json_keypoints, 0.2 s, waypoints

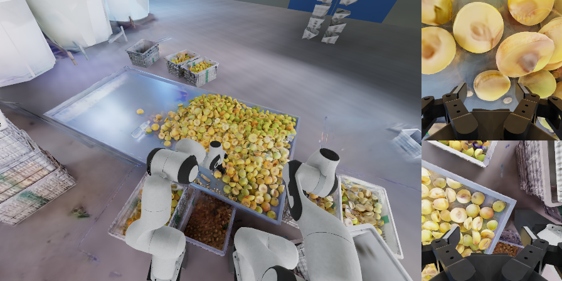R 269 -425 716, 0 0 -100, -100 -2 0, 85. L 515 -29 422, -3 -9 -100, -47 -88 10, 69. Camera -123 6 1545, 64 3 -76, 7 -100 2
{"right": {"points": [269.1, -425.3, 836.4, 321.2, -423.7, 716.2, 216.3, -425.7, 716.5]}, "left": {"points": [518.1, -17.9, 541.0, 493.8, -68.5, 425.9, 535.4, 10.1, 417.2]}}

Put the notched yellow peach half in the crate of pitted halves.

{"left": {"points": [518.3, -18.8, 530.3, 495.1, -70.2, 415.2, 536.7, 8.7, 406.5]}}
